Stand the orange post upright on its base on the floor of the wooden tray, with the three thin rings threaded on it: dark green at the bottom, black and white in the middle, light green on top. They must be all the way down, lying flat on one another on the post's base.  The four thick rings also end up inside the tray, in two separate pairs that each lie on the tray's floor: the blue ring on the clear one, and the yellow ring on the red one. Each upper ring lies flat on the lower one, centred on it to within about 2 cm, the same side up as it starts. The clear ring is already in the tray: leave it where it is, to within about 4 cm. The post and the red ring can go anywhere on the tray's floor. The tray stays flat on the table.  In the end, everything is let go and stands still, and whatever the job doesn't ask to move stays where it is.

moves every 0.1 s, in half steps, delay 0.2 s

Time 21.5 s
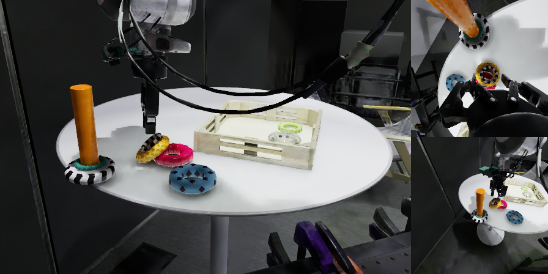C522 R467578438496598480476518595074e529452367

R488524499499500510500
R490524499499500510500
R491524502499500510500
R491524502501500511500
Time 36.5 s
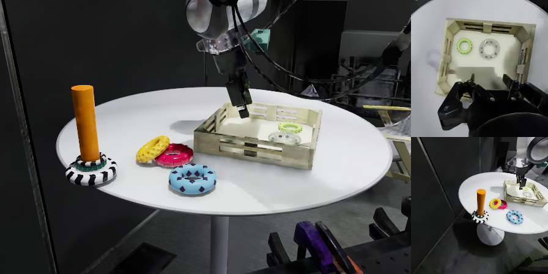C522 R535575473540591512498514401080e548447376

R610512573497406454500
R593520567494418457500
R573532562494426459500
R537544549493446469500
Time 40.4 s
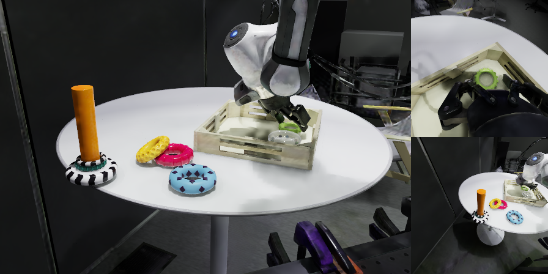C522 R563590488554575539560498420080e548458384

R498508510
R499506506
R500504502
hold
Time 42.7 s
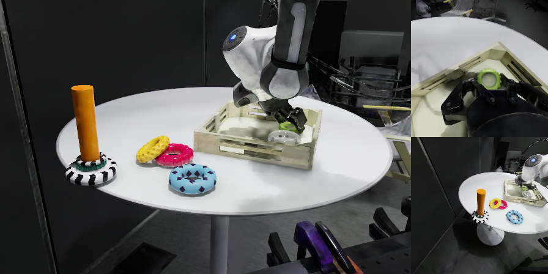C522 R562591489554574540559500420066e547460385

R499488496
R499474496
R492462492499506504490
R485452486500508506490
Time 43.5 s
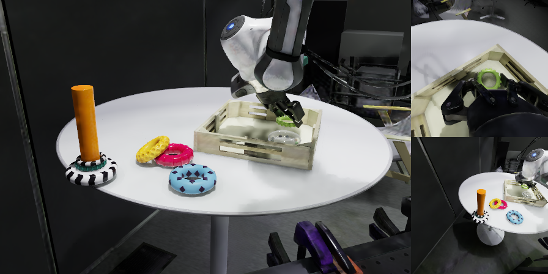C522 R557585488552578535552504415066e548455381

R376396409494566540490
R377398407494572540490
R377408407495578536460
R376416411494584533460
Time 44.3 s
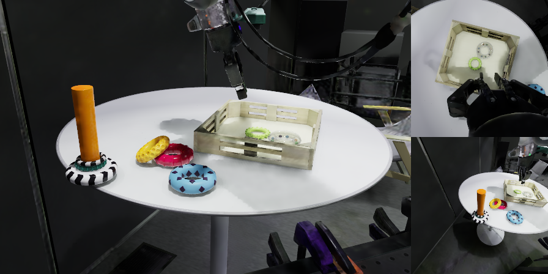C522 R518559461530595497480503402030e549440370

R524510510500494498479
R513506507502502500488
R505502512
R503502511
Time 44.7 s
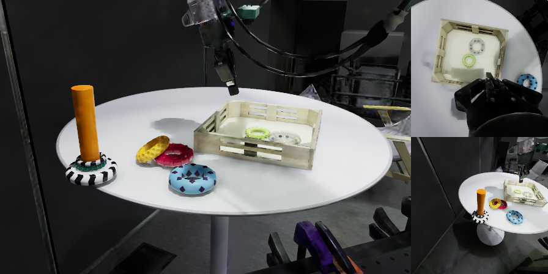C522 R517559459531595496481502402000e548439369

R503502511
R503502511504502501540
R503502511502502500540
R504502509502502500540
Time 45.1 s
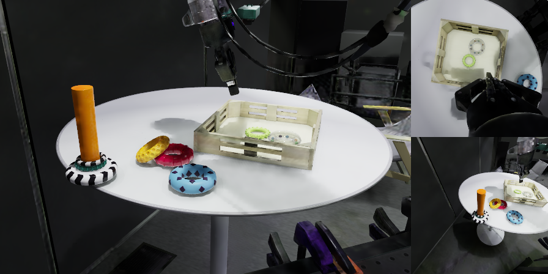C522 R517559460531595496481503402007e549439369

R502502507502502500540
R501502504502500500540
R500502502500500500540
R498502500500500500540
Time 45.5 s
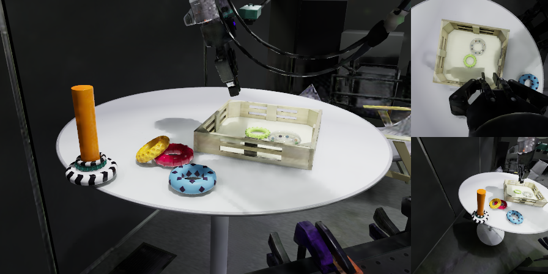C522 R518559461530595497480503402038e549439370

R498502500500500500534
R498500500500500500525
R498500500500500500516
R498500500500500500507
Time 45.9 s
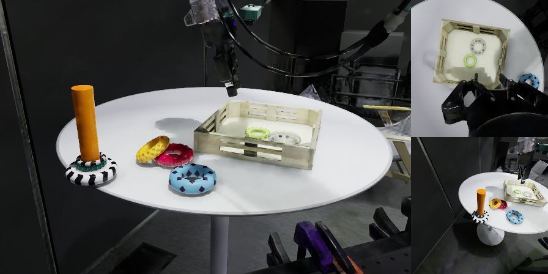C522 R518559461530595497480503402073e549439370

hold
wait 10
R527524523496498483500
R553548544492498465500
R580576568488496448500
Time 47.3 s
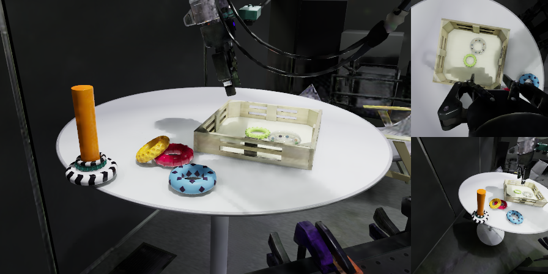C522 R518560461531595497481503402080e548442371

R592594587487496439500
R579598588488496441500
R562592582488496448500
R532574562491496463500
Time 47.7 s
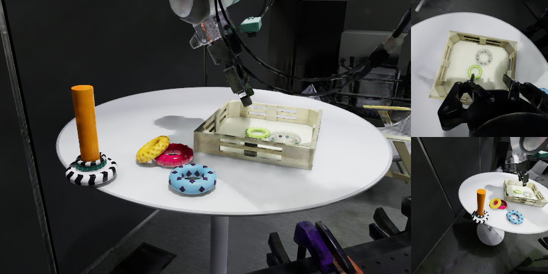C522 R532571468553584492483501402080e544455379

R511556546494494476500
R498526532498494485500
R495500521499494489500
R496484516498496491500
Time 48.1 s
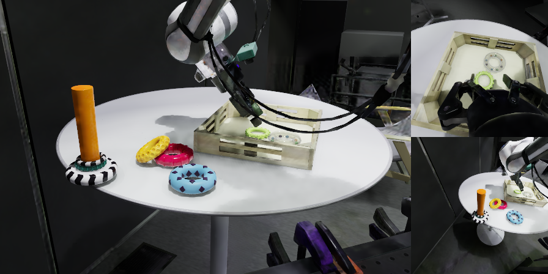C522 R537584474564576490483501401080e539473386

R497478512498496493500
R498480508497496495500
R500484506497496495500
R500490502497496495500
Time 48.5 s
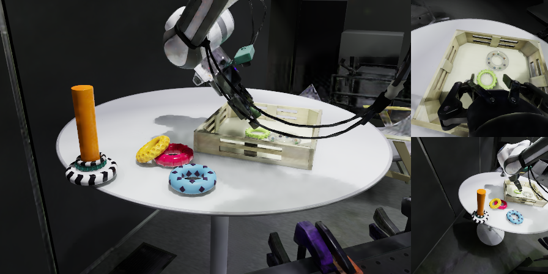C522 R536583476565576490483501401080e538476386

R498496500
hold
hold
hold
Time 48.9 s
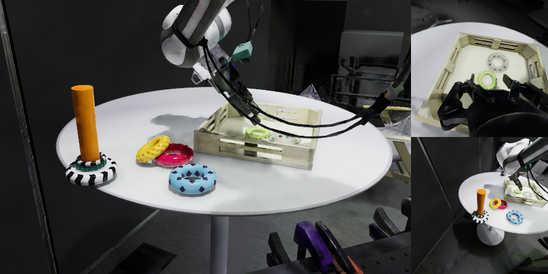C522 R536582476567574491486501401080e537477386

hold
hold
hold
hold
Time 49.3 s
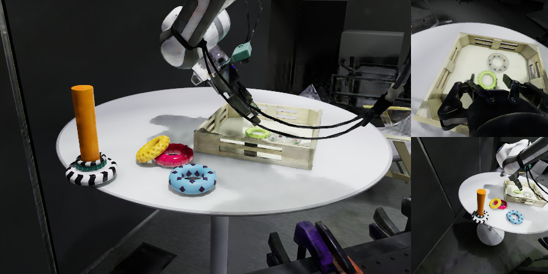C522 R536582476567574491486501401080e537477386

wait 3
R506514500
R511526499
R513534499
R510540501
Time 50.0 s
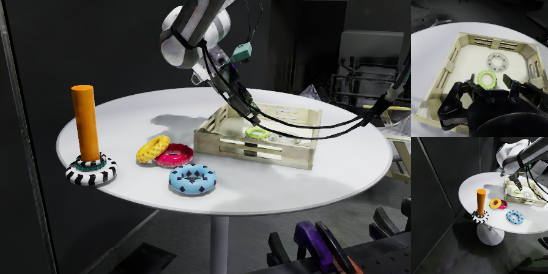C522 R537583476567574490485500401080e537478386

R506540501
R501536504
R499534506
R496526507
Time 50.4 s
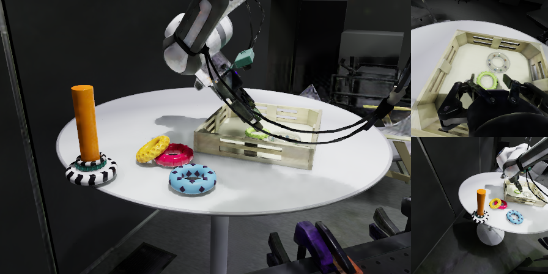C522 R538587475567573489485499401080e537480387

R496526509
R495526511
R495526511
R495522511
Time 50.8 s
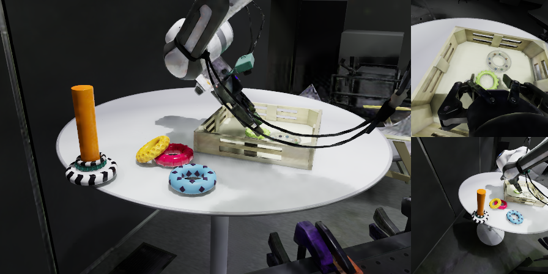C522 R539589475567573489485498401080e537481387

R498518510
R498514510
R498512510
R496512509
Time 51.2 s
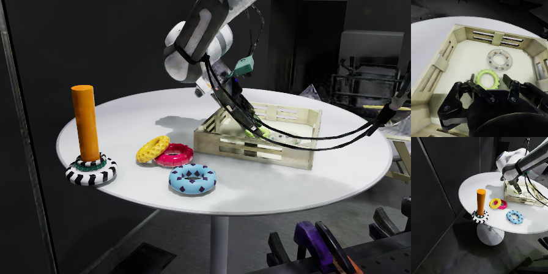C522 R538590475567573489486498401080e537482387

R496512509
R496510507
R499508506
R499504504
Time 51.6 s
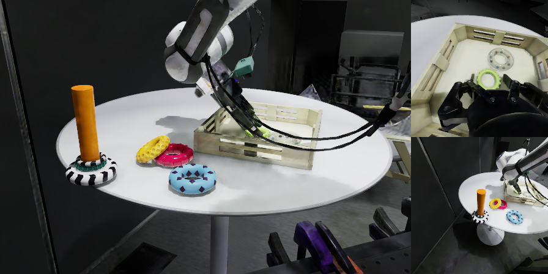C522 R538592476567574490486500401080e537482387

hold
hold
hold
hold
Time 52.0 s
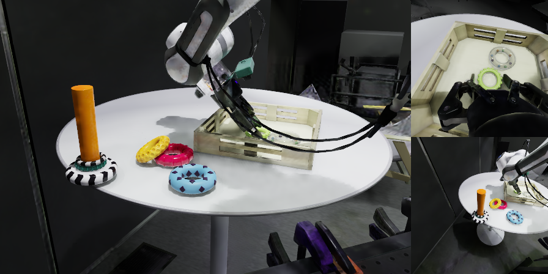C522 R538592476566574490485501401080e537483388

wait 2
R500500498500500500460
R500500498500500500460
R500500498500500500460
R501502496498500500460
